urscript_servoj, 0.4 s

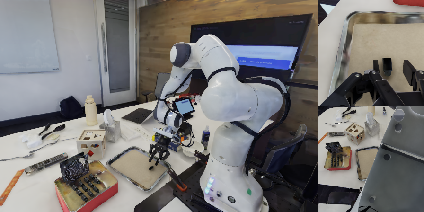R joints -27 55 1 -117 48 124 8, 387 -31 45, -15 78 -60, 98 19 0, 42. Camera -131 487 664, 65 -68 -35, -70 -71 6
servoj([-0.4714, 0.9572, 0.0257, -2.0341, 0.8350, 2.1640, 0.1445])
rq_move(133)

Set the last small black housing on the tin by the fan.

servoj([-0.4679, 0.9966, 0.0423, -2.0199, 0.8556, 2.2013, 0.1263])
rq_move(134)
